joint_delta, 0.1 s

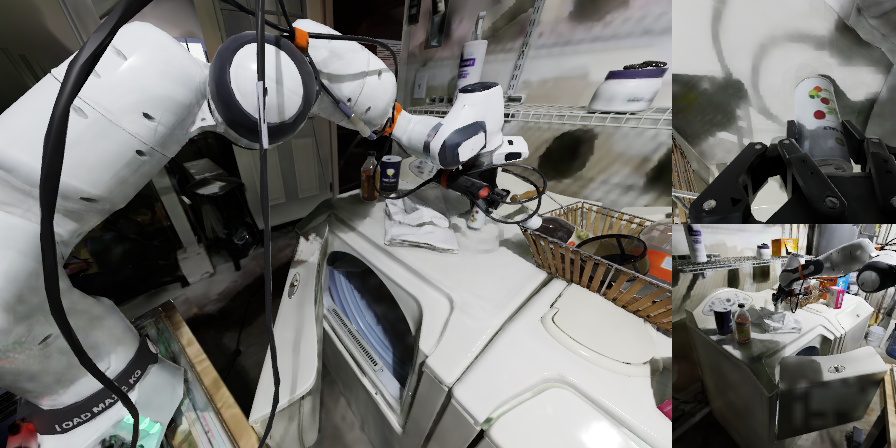R joints -10 55 -16 -63 16 142 -2, 822 -306 72, 40 -17 -90, 40 92 0, 41. Camera 117 -384 389, 62 58 -52, 67 -74 -4

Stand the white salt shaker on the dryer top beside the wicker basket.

R500508501498502512499460
